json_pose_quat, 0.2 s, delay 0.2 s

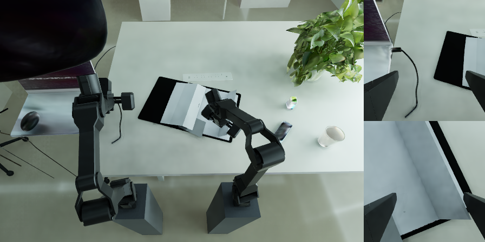R 327 -183 60, 33 -21 -92, -67 -74 -7, 85. L 319 267 276, 77 1 -64, 1 -100 -1, 86. Camera -191 2 876, 55 0 -83, -1 -100 -1
{"right": {"position": [0.327, -0.183, 0.060], "rotation": [0.039, 0.913, -0.356, 0.195], "gripper": 0.085}, "left": {"position": [0.319, 0.267, 0.276], "rotation": [0.004, -0.905, -0.001, -0.425], "gripper": 0.086}}

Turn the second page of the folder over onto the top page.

{"right": {"position": [0.330, -0.173, 0.067], "rotation": [0.038, 0.913, -0.357, 0.194], "gripper": 0.086}}
